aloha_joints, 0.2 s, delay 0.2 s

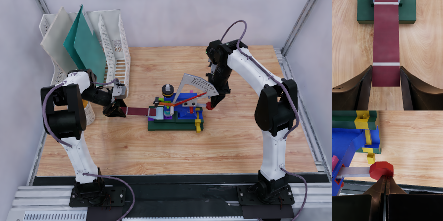R joints 22 118 109 -79 -7 23, 329 -135 128, -4 12 -99, -2 -99 -12, 0. L joints 7 111 76 -66 55 104, 333 226 74, -1 -83 -56, -100 2 0, 35. Camera -200 51 920, 53 0 -85, -1 -100 -1
[0.124, 1.937, 1.326, -1.150, 0.963, 1.822, 0.42, 0.378, 2.064, 1.894, -1.382, -0.128, 0.401, 0.00]

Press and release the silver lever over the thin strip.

[0.124, 1.937, 1.326, -1.150, 0.963, 1.822, 0.00, 0.371, 2.079, 1.868, -1.329, -0.111, 0.394, 0.00]
